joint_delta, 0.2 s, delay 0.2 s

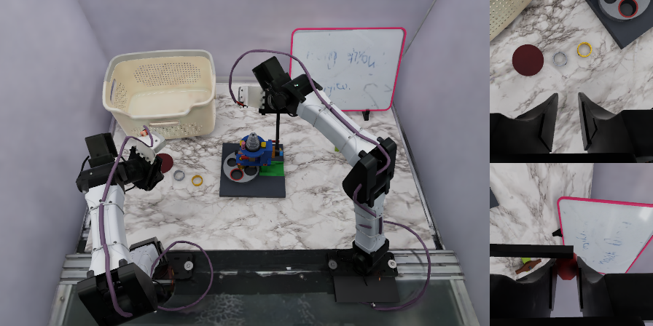R joints 38 117 119 -58 24 -59, 446 -86 239, 64 -2 -77, 77 -3 64, 24. L joints 17 55 49 -51 39 45, 234 298 175, 59 -45 -67, -61 -80 0, 29. Camera -168 55 940, 49 -1 -87, -1 -100 1

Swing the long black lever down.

R526465503448518531476 L500500500500500500501
